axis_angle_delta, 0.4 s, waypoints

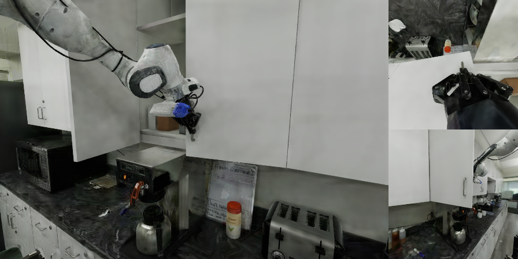R 696 -81 575, 56 6 -83, -10 100 0, 9. Camera 111 -585 688, 76 64 -14, 64 -76 1

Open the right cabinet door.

position: -7.9 -4.4 0.1; rotation: 0.01 -0.08 1.00 8.7; gripper: 0.0
